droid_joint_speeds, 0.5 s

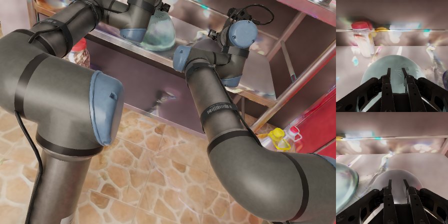R joints -69 -120 -67 -26 74 10, 886 -128 593, 85 3 -53, 3 -100 0, 27. L joints -85 -122 -63 -26 88 1, 905 178 605, 86 2 -52, 3 -100 0, 26. Camera -5 9 998, 70 -5 -72, 24 -92 30

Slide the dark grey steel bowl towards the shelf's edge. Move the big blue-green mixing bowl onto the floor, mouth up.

[-0.07, -0.51, 0.86, -0.42, 0.06, -0.03, 0.70, -0.01, -0.55, 0.93, -0.45, 0.01, 0.00, 0.70]
